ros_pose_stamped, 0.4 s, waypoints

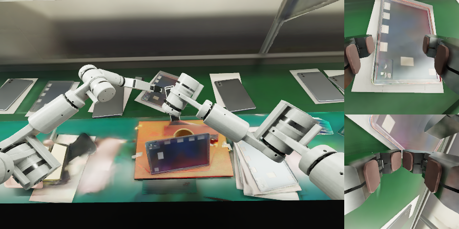R 710 -6 16, 72 -2 -69, 69 14 71, 14. L 766 106 43, 54 -42 -73, -43 -88 18, 102. Base. Head 0 54. Camera 63 -1 748, 59 0 -81, -1 -100 -1
right_pose: {position: {x: 0.7098, y: -0.0057, z: 0.0164}, orientation: {x: 0.606, y: 0.692, z: 0.252, w: 0.301}}
right_gripper: {position: 0.0143}
left_pose: {position: {x: 0.7662, y: 0.1059, z: 0.0427}, orientation: {x: 0.913, y: -0.177, z: 0.329, w: 0.164}}
left_gripper: {position: 0.1020}
base: {forward: 0.0000, left: 0.0000, turn_left: 0.000}
head: {pan: 0.000, tilt: 0.948}

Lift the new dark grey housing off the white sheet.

right_pose: {position: {x: 0.7096, y: -0.0010, z: 0.0189}, orientation: {x: 0.607, y: 0.690, z: 0.255, w: 0.300}}
right_gripper: {position: 0.0134}
left_pose: {position: {x: 0.7684, y: 0.1042, z: 0.0873}, orientation: {x: 0.905, y: -0.138, z: 0.313, w: 0.252}}
base: {forward: 0.0000, left: 0.0000, turn_left: 0.001}
